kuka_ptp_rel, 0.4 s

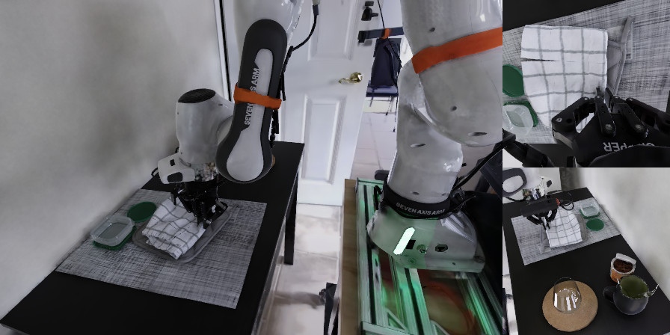R joints 10 19 -2 -147 -13 173 -63, 467 85 40, 13 -1 -99, -99 10 -13, 10. Camera 170 510 521, 29 -79 -54, -95 -31 -5

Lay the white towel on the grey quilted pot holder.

PTP_REL {A1 -0.04, A2 0.03, A3 -0.09, A4 0.14, A5 -1.22, A6 -0.10, A7 0.89}
GRIP(38.4)
